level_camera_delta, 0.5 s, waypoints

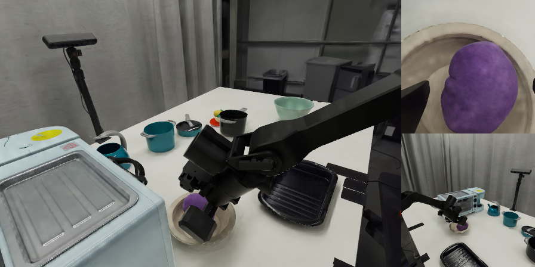R -16 373 370, -44 79 44, 48 -20 85, 86. Camera 430, -2 46 89, 100 5 0

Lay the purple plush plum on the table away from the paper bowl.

R495508506500500500500
